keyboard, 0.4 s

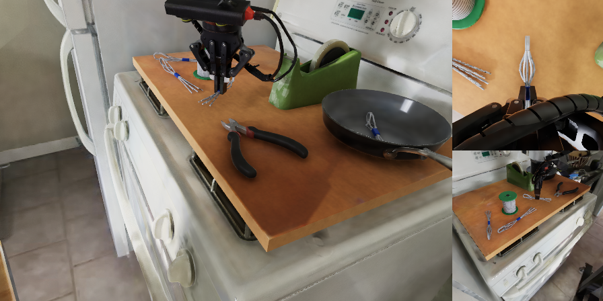R 1 242 595, 2 100 1, 92 -1 -40, 8. Camera 336, 3 56 83, 100 -5 0

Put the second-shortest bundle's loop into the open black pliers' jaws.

> a5 r4 s5 e17 x8
